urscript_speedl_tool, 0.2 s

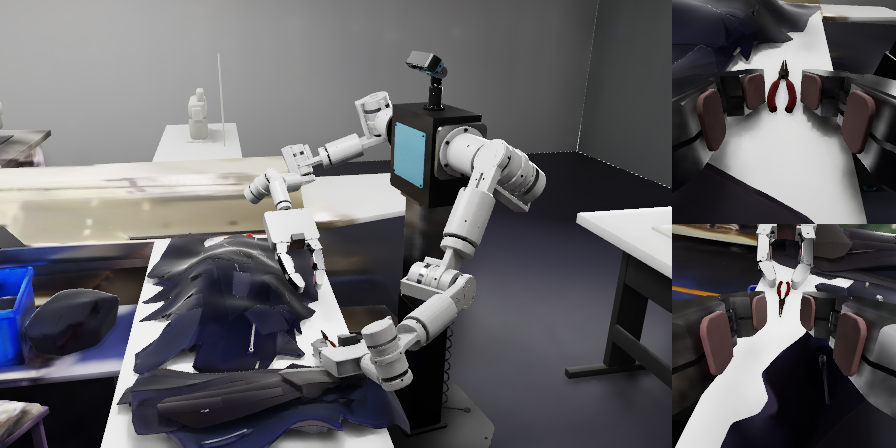R -78 770 1574, 29 53 -79, -94 0 -35, 46. L -11 861 1412, -31 35 89, 95 1 32, 35. Camera 879, 0 34 94, 100 0 0

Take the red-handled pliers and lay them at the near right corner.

speedl(in_tool([0.000, 0.000, 0.000, 0.00, 0.00, 0.00]), a=5) # right
rq_move(140) # right
speedl(in_tool([0.003, 0.006, 0.006, 0.03, 0.01, 0.01]), a=5) # left
rq_move(179) # left
